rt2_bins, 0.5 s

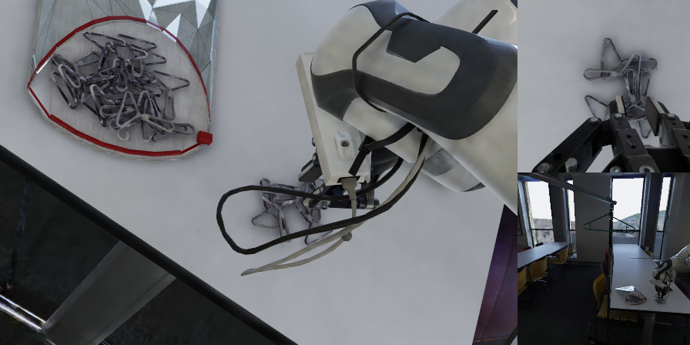R 605 -305 43, -2 1 -100, 100 -6 -2, 27. Camera 302 210 696, 38 -52 -76, -22 -85 47

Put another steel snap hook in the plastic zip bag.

0 128 129 117 128 128 128 177
